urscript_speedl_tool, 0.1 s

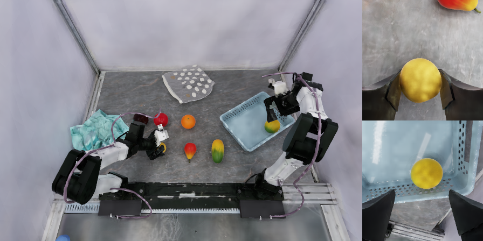R 436 818 492, -15 94 30, 93 3 37, 89. L -124 920 371, 72 65 24, 33 0 -95, 59. Camera 950, -2 87 50, 100 3 0

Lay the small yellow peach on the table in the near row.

speedl(in_tool([0.000, 0.000, 0.000, 0.02, 0.00, 0.02]), a=5) # right
rq_move(0) # right
speedl(in_tool([0.000, 0.000, 0.000, 0.02, 0.04, 0.02]), a=5) # left
rq_move(29) # left
